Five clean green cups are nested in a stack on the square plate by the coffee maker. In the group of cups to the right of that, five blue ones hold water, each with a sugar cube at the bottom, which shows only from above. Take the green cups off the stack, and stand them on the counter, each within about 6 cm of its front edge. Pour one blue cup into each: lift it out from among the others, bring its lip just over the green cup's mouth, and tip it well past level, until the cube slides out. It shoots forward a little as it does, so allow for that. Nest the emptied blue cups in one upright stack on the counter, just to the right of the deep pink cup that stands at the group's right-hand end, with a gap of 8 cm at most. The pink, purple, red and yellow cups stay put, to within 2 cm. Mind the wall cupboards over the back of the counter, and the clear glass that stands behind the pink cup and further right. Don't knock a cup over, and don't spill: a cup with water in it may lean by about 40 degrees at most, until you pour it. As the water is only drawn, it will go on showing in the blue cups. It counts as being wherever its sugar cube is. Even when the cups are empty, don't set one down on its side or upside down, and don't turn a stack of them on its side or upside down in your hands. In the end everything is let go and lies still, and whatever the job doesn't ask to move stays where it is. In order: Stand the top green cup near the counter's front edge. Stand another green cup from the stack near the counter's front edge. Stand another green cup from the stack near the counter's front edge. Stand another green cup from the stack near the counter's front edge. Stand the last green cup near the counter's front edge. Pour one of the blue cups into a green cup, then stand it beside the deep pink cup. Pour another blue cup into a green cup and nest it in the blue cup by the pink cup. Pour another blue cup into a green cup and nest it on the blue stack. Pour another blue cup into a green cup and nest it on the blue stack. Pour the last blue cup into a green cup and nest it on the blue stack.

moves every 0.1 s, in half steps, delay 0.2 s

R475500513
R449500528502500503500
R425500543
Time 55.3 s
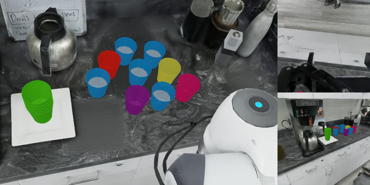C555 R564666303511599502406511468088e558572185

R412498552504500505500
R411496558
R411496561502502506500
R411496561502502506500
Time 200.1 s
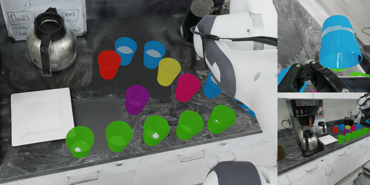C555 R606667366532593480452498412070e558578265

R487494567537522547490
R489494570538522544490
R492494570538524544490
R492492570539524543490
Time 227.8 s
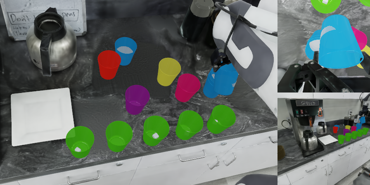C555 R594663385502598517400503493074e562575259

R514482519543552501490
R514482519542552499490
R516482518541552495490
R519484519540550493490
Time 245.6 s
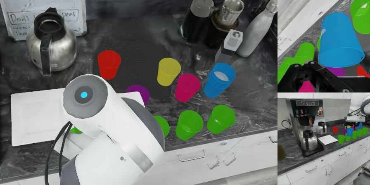C555 R511675332517595528414501551073e556564221

R492468496496502505490
R493468498496502505490
R494468505
R494466509
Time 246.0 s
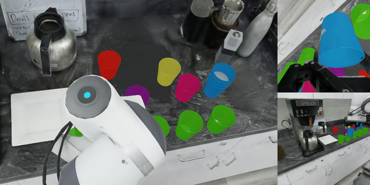C555 R511675329516596525414501552073e557564219

R495466514
R495466516
R495466516
R495468516
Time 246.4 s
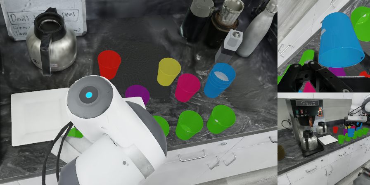C555 R511675328515596523415501552073e557564219

R496468518
R496476515
R497486512
R498496507
R498504504
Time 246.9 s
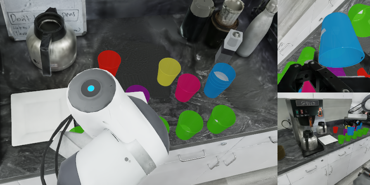C555 R510671329514596524415499552073e558565218

R500506503
R500506503
R500506503
R500506503
R500504503
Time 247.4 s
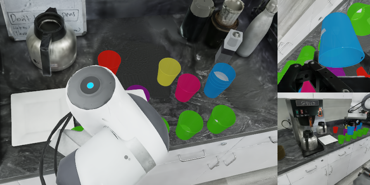C555 R510670330514596524415499552073e558565218

hold
hold
hold
hold
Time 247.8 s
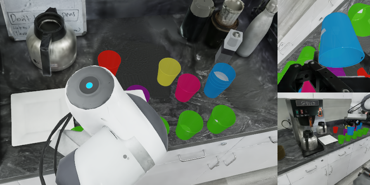C555 R510671330515596524415500552073e558565219

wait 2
R500522500486500508490
R500544500473500517490
R500564503461500524490
R502574509456500525490
R501562512455498523490
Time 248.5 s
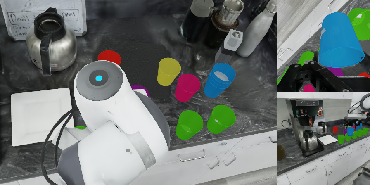C555 R510674329509598516415499552073e557565221

R500548510455498523490
R498528511453498524490
R498512511453498524490
R499504513453498524490
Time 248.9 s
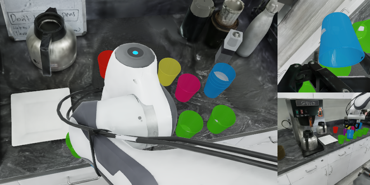C555 R510683329494600494415498553073e551565232

R502502516453498524490
R506502515453498524490
R510502517452498526490
R511502519452498526490
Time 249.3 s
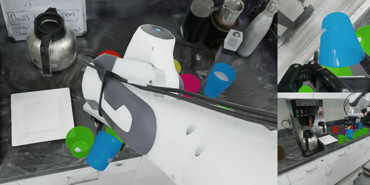C555 R510683329480594471415498553073e544568243

R511502519452498526490
R513502521451498524490
R513500521449498525490
R513500521449500525490
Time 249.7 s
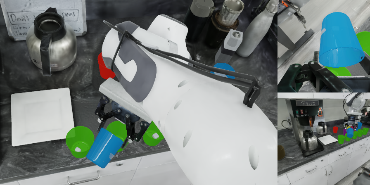C555 R510682330467581451415498552073e538575257

R513500521449500525490
R514502522449500525490
R514502522449498525490
R514502522450498527490
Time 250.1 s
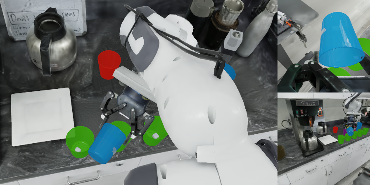C555 R511681332457562434415498553073e536586272

R517502523450498527490
R517484523449498528490
R519464523447498526490
R517468520462498516490
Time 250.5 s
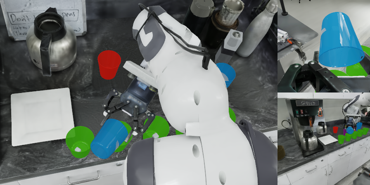C555 R511681333450538422415497552073e539600286

R516478518475500503490
R512486513486500498490
R506486508491500494490
R504486505491500494490
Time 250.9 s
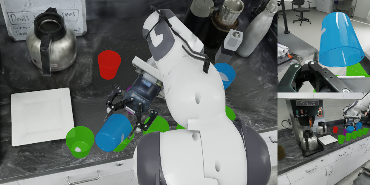C555 R513678335448519417415495552073e544612294

R504488502490502493490
R507494502491502494490
R508498501494502495490
R506502501
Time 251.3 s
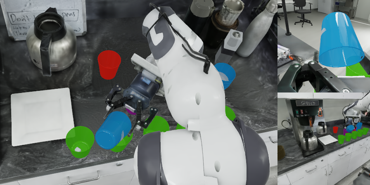C555 R513676336449518416414497551073e545613294

hold
hold
R496500498
hold
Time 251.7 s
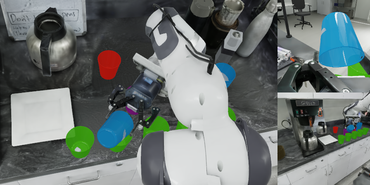C555 R514676336448517416415500553073e546614295

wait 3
R502496499516500491490
R502490499530500483490
R502486499543500474490
R502476493550500470490
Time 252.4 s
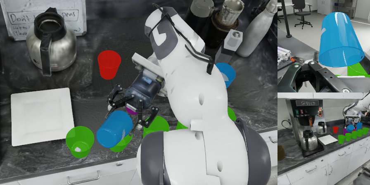C555 R514677337449519416415500552073e545613294

R505472486553500471490
R507474482554500472490
R512476479554500475490
R518478477552498476490
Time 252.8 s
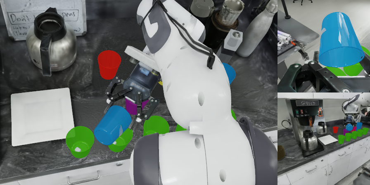C555 R513674340454544423415503552073e541601287

R540476490551496478490
R560474503548496477490
R577478518548494477490
R587484528548492477490
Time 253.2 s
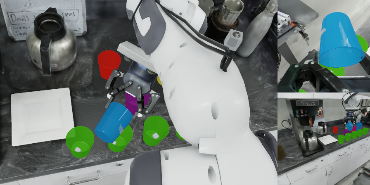C555 R515670342463567436415502552073e538587275

R588490532549490479490
R588494535547488480490
R588496535547486480490
R588496535546486478490
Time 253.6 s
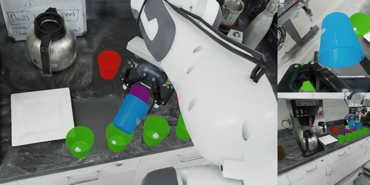C555 R526666349473584453415502552073e540580266

R586494536546484478490
R585492534546484478490
R583490536547482480490
R583490536547482480490
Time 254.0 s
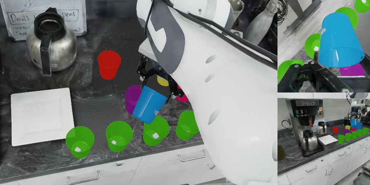C555 R539665358486595472414502550073e542576260

R582490534547482480490
R581490532547482480490
R579488534547480480490
R577488533547480480490
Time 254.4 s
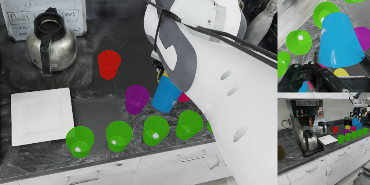C555 R551663367498600494412501548073e545572253

R577486533547480480490
R574486533546480481490
R574486533546480481490
R573484535547480480490
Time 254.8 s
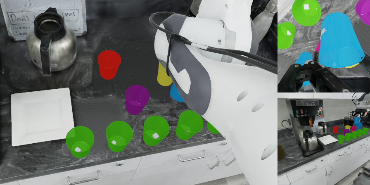C555 R564661375509598517411500545073e549569248

R573484535546480478490
R573484535546480478490
R572482537543480481490
R570482538540482483490
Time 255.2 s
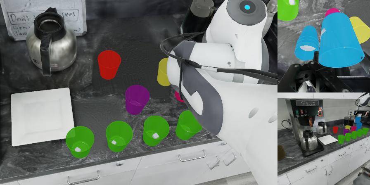C555 R576659384517590539409499541073e551569246

R571484539527480485490
R575488544514480489490
R577490550506480491490
R579488561506482491490
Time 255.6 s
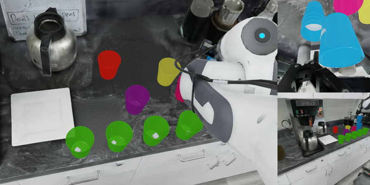C555 R587656389520581555407497537073e552569247

R577498565504484489490
R573512563502484489490
R553534548500486490490
R533550535498488491490
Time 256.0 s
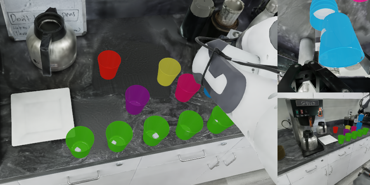C555 R598655396517580558406496533073e553572253

R517562523500490493490
R506564515501490492490
R507566512503490490490
R509562508503492490490
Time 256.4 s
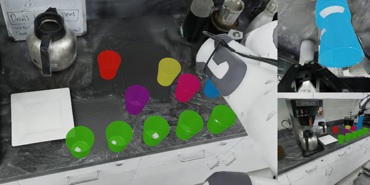C555 R603663400516581557405496532073e554576261

R511556504503492490490
R511536502503492490490
R510528500504492489490
R507522500506492491490
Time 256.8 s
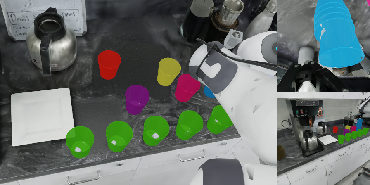C555 R603673401516581557405497532073e554579266

R507520500504492492490
R506522495503492490490
R505520496503492490490
R503518498503492490490
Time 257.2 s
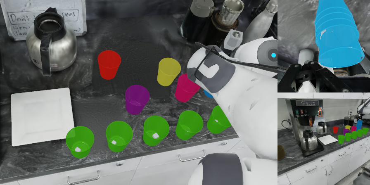C555 R603677401516580557405496532073e555580268

R502518496503492490490
R502518496503492490490
R502512496503492490490
R501506494503492490490
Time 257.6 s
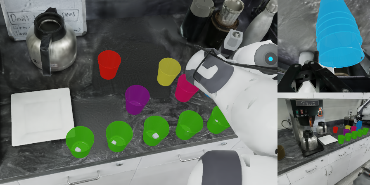C555 R604680401516580557405497532073e556581270

R501502494502492493490
R499500496502492493490
R499498496502492493490
R499498496501492492490
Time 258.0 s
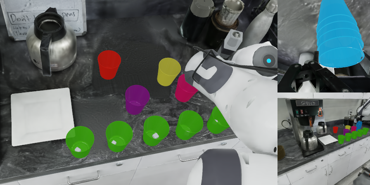C555 R604682402517580557405497532073e556582270

R501498494502492493490
R501498494502494493490
R501498494
R502496496
